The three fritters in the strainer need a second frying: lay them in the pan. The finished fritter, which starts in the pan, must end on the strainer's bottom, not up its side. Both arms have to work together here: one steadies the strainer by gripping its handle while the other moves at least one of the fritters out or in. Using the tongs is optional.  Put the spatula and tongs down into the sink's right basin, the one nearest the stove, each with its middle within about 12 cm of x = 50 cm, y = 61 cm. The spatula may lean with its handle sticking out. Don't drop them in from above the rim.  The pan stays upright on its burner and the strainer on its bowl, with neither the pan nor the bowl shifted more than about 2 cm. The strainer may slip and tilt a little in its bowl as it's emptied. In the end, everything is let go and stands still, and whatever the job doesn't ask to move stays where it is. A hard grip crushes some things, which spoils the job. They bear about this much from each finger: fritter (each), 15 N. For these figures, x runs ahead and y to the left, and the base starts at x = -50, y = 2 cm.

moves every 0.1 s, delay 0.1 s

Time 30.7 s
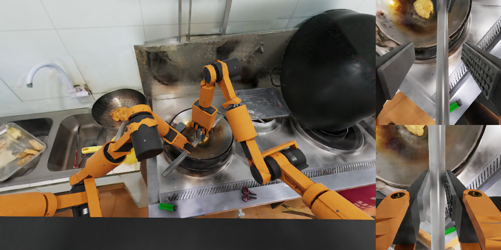C552 R520659357502600504578501437017e559614300 L504644339530589535577499436054e431628293 E500552

L502500499
hold
hold
hold
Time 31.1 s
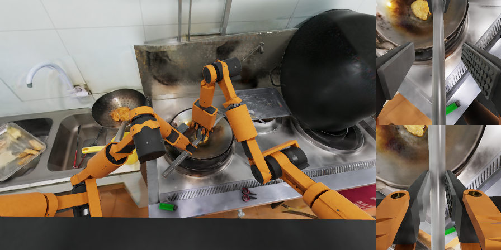C552 R520659356502600504578501437017e559614300 L505645338530589535576499435054e432628293 E500552

hold
hold
hold
L502505502
L504510504
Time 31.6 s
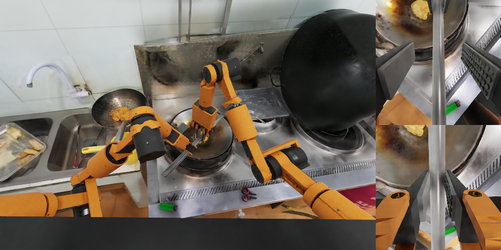C552 R520659356502600504578501437017e560614301 L505645339530589535576499435054e431629293 E500552

L506518507
L508523509
L508525509
L509525509
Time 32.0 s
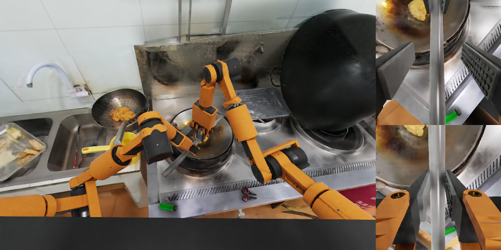C552 R520659356502600504578501437017e560614301 L509653342531589535576499435054e430630291 E500552

L506518507500500500460
L503510504500500500460
L501504502500500500460
L500501500500500500475
